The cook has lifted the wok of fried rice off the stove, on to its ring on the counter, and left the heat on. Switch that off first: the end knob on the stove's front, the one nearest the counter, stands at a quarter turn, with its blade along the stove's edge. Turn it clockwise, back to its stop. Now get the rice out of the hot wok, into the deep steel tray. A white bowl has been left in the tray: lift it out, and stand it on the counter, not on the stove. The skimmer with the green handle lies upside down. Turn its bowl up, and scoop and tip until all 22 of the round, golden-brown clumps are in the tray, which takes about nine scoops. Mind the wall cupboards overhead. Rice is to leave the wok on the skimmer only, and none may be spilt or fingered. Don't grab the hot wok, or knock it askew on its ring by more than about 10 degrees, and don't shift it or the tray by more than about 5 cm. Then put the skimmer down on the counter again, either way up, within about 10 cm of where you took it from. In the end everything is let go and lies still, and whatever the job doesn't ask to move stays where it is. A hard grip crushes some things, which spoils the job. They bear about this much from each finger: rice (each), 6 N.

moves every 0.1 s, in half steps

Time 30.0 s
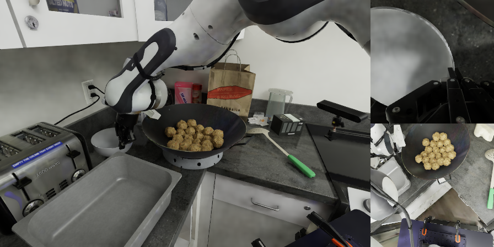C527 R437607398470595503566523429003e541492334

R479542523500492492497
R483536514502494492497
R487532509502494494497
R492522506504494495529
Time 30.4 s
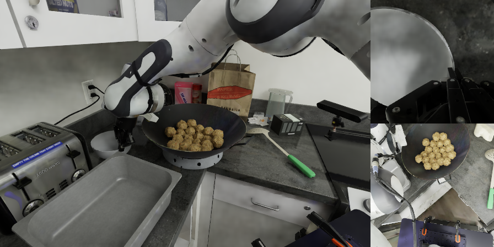C527 R435612400471596502567522429004e538497336

R497514503502496494529
R502514501502496492527
R502510499502496492518
R502506499504496493510
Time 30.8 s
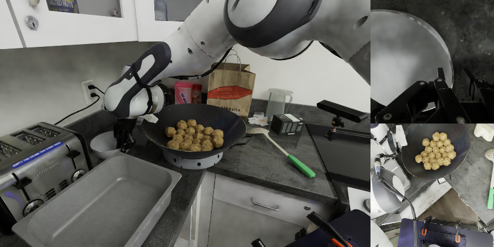C527 R435613401471596501568522430032e538499336

R502504499504496495500
R501504498504498495500
hold
hold
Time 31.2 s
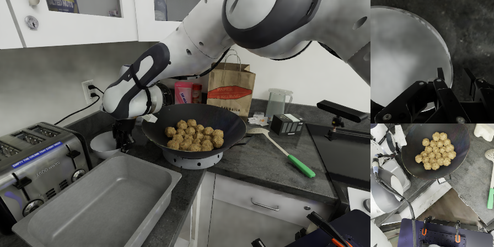C527 R435613400473596502570521432032e537499336

hold
hold
hold
hold
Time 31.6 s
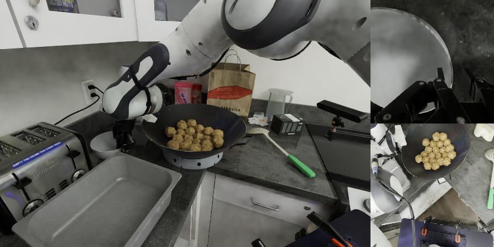C527 R435614400474596503569521431032e537499335

R506478500
R513458500
R532432482500504500500
R554410466500506500500
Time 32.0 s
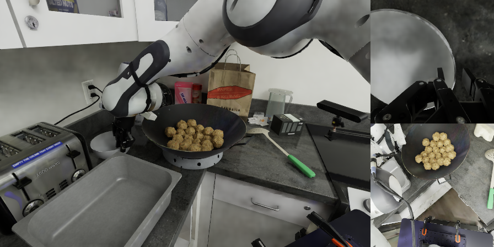C527 R435611401473596504569522431032e537498335

R576400447502512501500
R591398433504516499500
R604396422506520502500
R615396415508522502500
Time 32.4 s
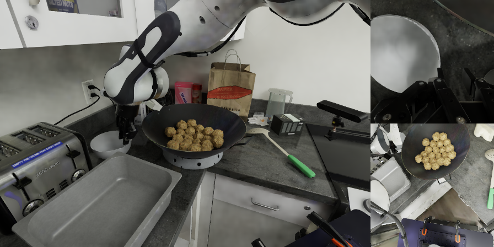C527 R442597396474596507563523426032e544482328

R598424431506518502500
R603432441503520503500
R607438450503522505500
R612442458502524507514
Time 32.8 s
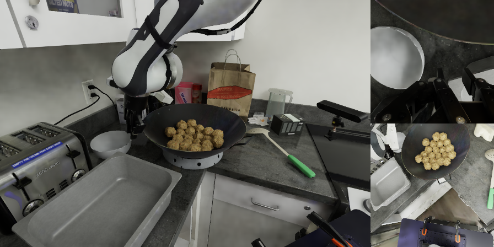C527 R452588390476596511557523421032e550471321

R617442464500526506514
R617442466500528506511
R614442467500528506500
R612444466500528508500
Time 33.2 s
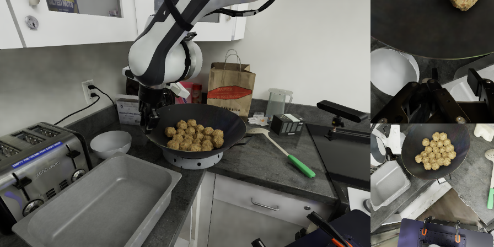C527 R467579388477596513545523414046e560461312

R610446466500528508500
R613452469500528508500
R617460472500530508500
R614466473500528508500
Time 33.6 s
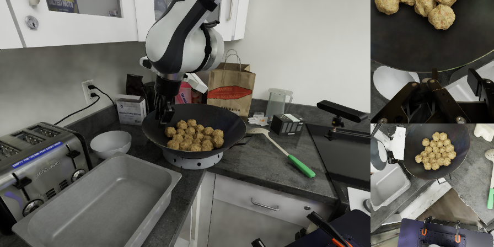C527 R480573386477596515532522408046e567455303

R616478476499528510500
R617486478500530513500
R616494480500528513500
R620498483503528511500
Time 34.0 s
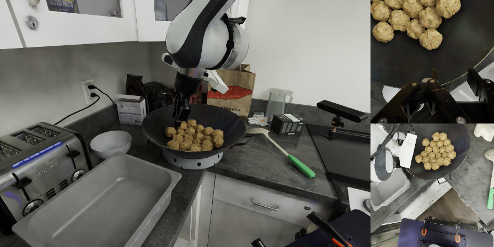C527 R494571386475596515517520403046e573452296

R620500483503526511500
R619500485503526511500
R619502485503526511500
R621500486503526511500
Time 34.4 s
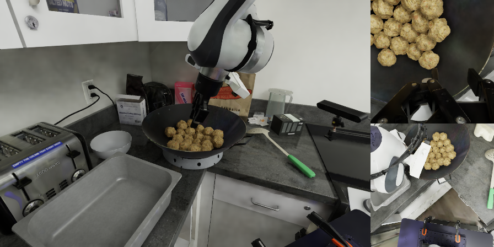C527 R509572385473595517502518402046e578450290

R619500487503526511500
R619500487503526511500
R620502488503526509500
R619502487503526509500
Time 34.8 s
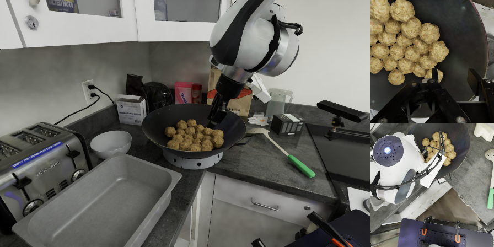C527 R524573386471594518487515402046e583449285

R619502487503526509500
R619502487505528510500
R617502487505528510500
R617502485503528509500
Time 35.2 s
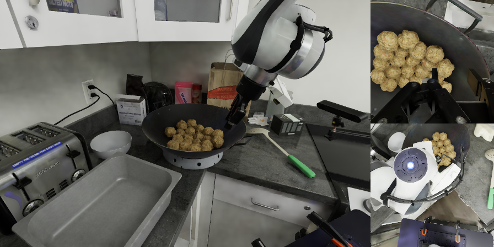C527 R537574386470593520474513404046e587449282

R617502485503528509500
R615502484503526509500
R613506484503526509500
R612510481502528509500e513502456
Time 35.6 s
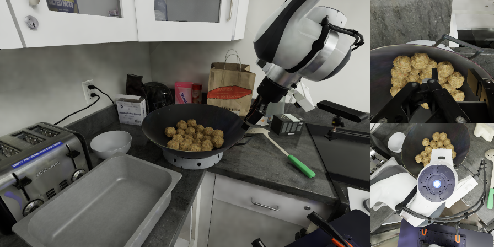C527 R552574387469592523460510409046e591449278

R608512480502528507500e509502461
R604524479501528504500
R600532478499528502500
R596540478499528502500
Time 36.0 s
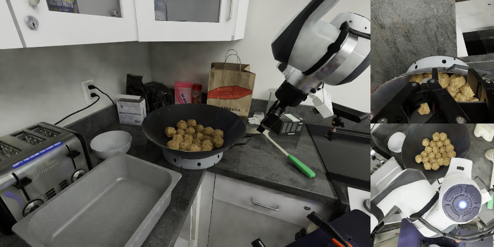C527 R567577386470592526445505417046e591449277

R597548481500530500500
R601556484499530498500
R603562485497530495500
R604566487496530493500
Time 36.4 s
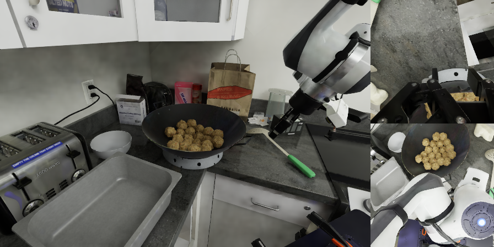C527 R579583385472592528433502426046e592449280

R604566487496532493500
R602566486496530493500
R603564489496530493500
R605562491494530492500
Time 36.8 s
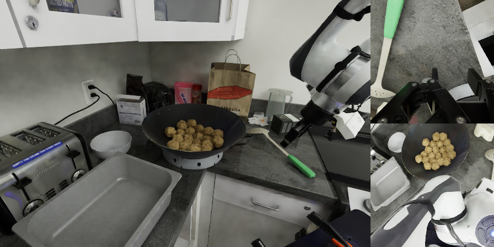C527 R590591384476593528424500436046e592450287

R606562494495530490500
R606564494495532490500
R607564492495532490500
R603562491495530490500
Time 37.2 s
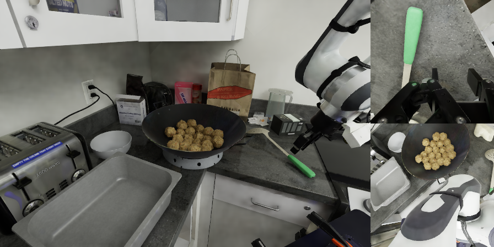C527 R603599384482594528413498450046e590452298

R584550490495522490500
R576544489495518490500
R566536488496516493500
R560532487498514493500
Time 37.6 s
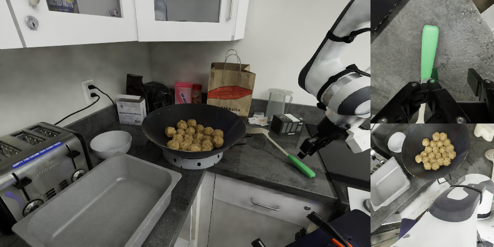C527 R612605384486595527409498459046e589454306

R556528485498512493500
R551526484498510493500
R542522483498510493500
R539520482499508496500
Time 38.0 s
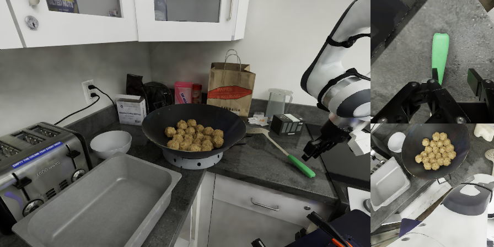C527 R616607384488596526407498463046e589455310

R537518482499508496500
R537518482499508496500
R535516481499508496500
R528514481499504496500
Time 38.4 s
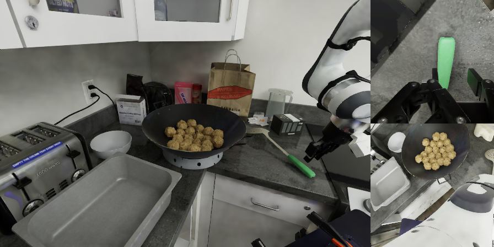C527 R619609384489596526406498467046e589457313

R525510480
R520508481
R518506480
R518506480
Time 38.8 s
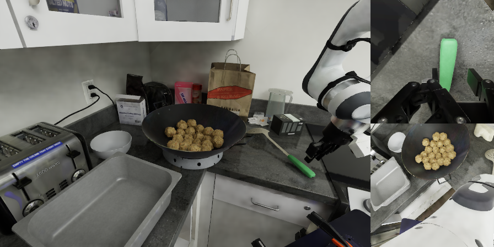C527 R620610384490596526406499467046e589457314

R516504480
R516504482
R509502484
R501502488
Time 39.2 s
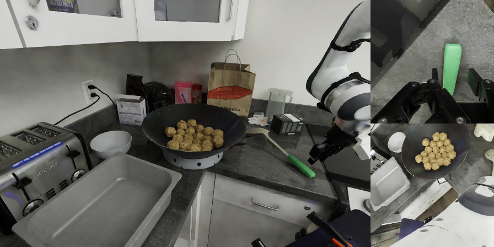C527 R622610383490596526405499468046e589457314

R498500491
R495498494
R496498499
R496496501
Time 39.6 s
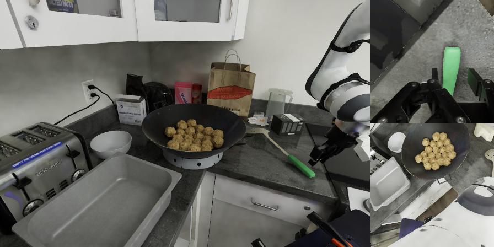C527 R622611382491596526406500467046e589457314

R498496501
R498496501
R500496500
R500496500
R498496499
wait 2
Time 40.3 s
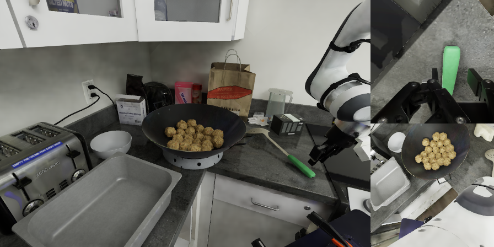C527 R622610382491596526406500467046e589457314

hold
hold
hold
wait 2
R496530499502502501500
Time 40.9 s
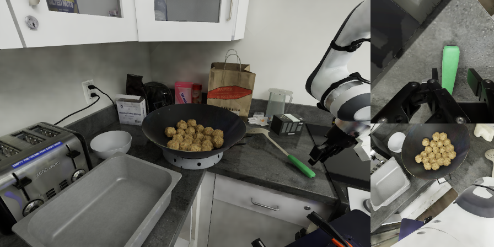C527 R621610382491596526405500468046e589457314

R493560496
R495566496502500501500
R506572502
R511568512
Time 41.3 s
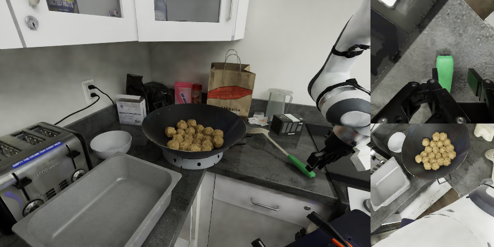C527 R619616379491596528404499471046e589459318

R509560517
R509552519
R506540521500496500460
R504530520502496501460
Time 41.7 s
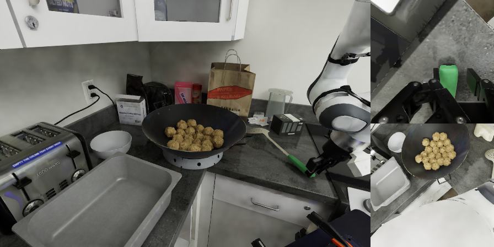C527 R620621379492596527404500471039e588463324

R503522520502496501460
R503516518502494501466
R502516515501494502475
R500516513501494502476
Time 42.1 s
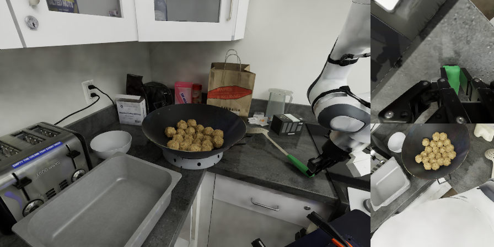C527 R620621380492596528404501471025e588463325

R500518513499496502476
R502518507
R501516504
R500500500500500500490
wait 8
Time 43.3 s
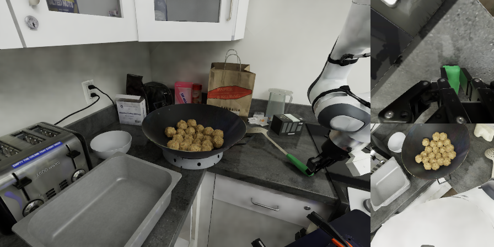C527 R621621381492596528405501470025e588463325

R500500500500500500516
R500500500500500500516
R500500500500500500516
R500500500500500500509
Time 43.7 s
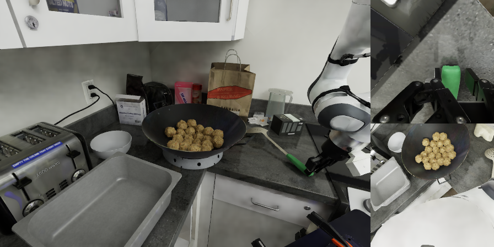C527 R621621381492596528405501470040e588463325

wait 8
R499504504
R498510508500498500500
R497514512499496502500
R496518513
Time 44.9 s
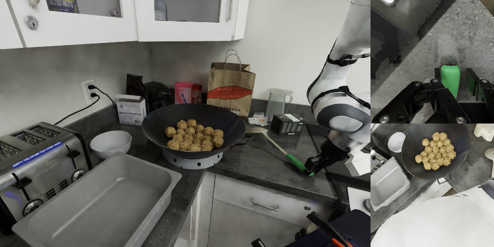C527 R620622382491596528405501469040e588464325

R498516514
R501512511
R502508509
R500506506
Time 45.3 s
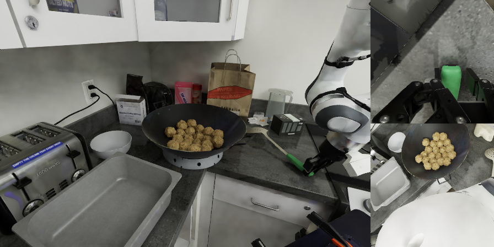C527 R620623382491596528405500469040e588465327

R501504504
R501504504500498500460
R501504504500498500460
R501502502500498500463
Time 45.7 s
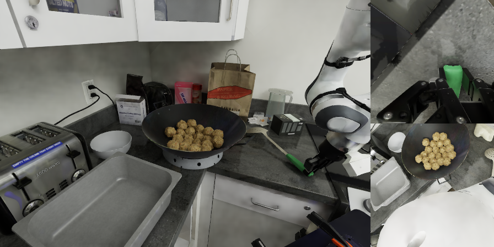C527 R620623383491596528405500468028e588465327

R499502502500498500472
R500502500498500499472
R500502500498500499472
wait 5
R499502496
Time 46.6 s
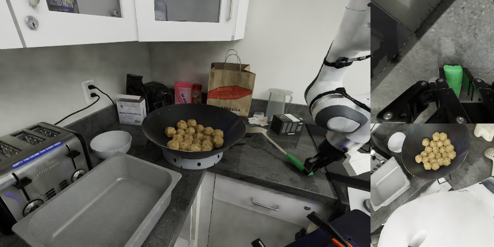C527 R620623383491596528405500468028e588465328

R499502496
R499502496
R499502496
R499502496
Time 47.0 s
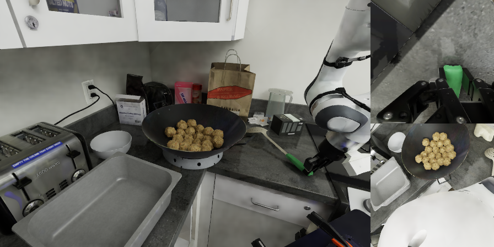C527 R620623383491596528405500468028e588465328

R499502496
R499502496
R499490498496500499490
R499478498492500498490
R499464498488500497490
R495452496489500495490
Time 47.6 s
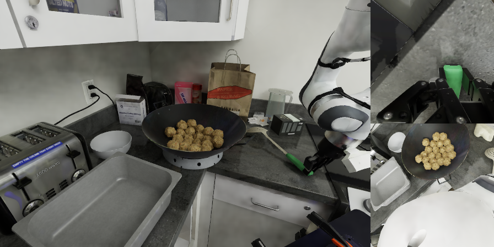C527 R620623384491597522406498467028e588465327

R491440495491500495490
R489430495493502494490
R488424492495502494490
R486422492495504496490
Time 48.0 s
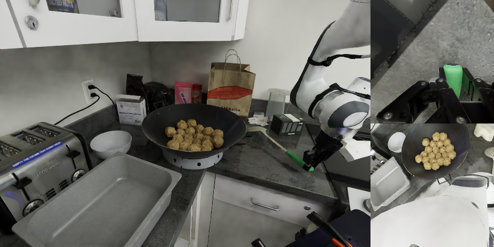C527 R620618384494599515406499467028e586462323

R484422489495504496490
R480422490492504498490
R476422489492504500490
R472422488491504503490
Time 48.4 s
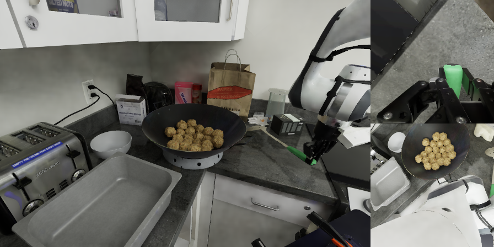C527 R619610384501600508406503467028e585458315

R471420485488506505490
R469418485488506505490
R465412483484506506490
R461404484482508505490
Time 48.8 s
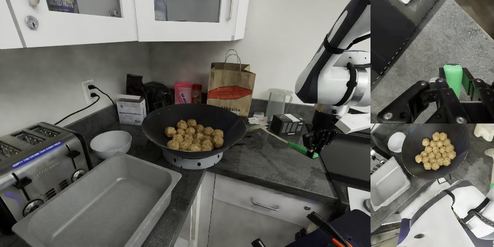C527 R618603383504600501405504468028e587454307

R458392486478510504490
R456382485475510501490
R448372478471512500490
R440368472467512499490
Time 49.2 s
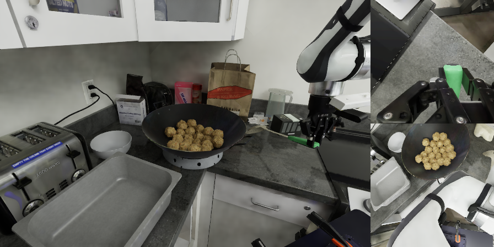C527 R612588380506599484404502473028e593451297

R430368461465514498490
R425370451466514496490
R424376440466516496490
R422380431465516498490
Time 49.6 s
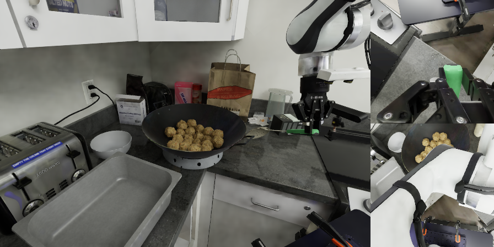C527 R602572373509593465402502481028e594450292

R425384422463514497490
R424386417462514501490
R421388414460514503490
R422388412457514504490
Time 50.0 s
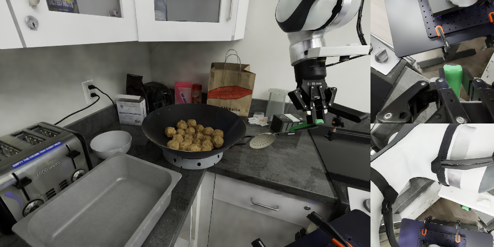C527 R593558362510584447401504487028e594450290

R419392413455512505490
R419394415453512505490
R414402423450512506490
R412408432448512506490
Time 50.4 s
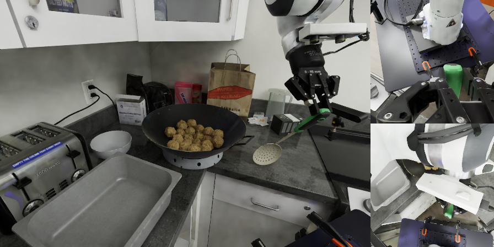C527 R583546349508570429400503492028e592450291

R409414448450512506490
R407420462450514506490
R402422479454516507490
R399422489456516508490
